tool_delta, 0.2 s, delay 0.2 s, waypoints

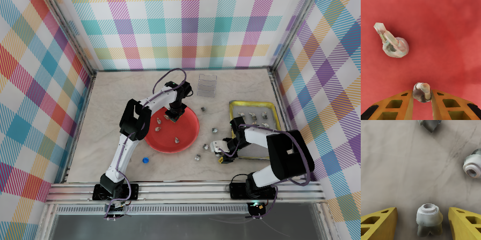R 171 933 341, -52 85 -10, -18 1 98, 50. L -40 920 549, -1 100 1, 62 0 79, 17. Camera 946, -2 86 50, 100 2 0

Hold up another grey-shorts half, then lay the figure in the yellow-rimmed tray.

R499507496498500500501 L489366427493503584483
